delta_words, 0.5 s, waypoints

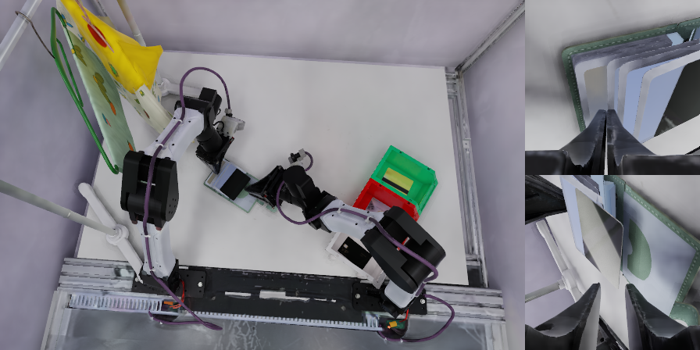R -29 924 230, -72 54 44, 44 84 -31, 18. L -134 938 298, 26 95 -19, 79 -32 -51, 0. Camera 966, 0 96 28, 100 0 0

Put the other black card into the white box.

R left 16 down 14 away 8 tipaway 1 tipright 1 open 1 L left 2 down 11 near 1 tipleft 1
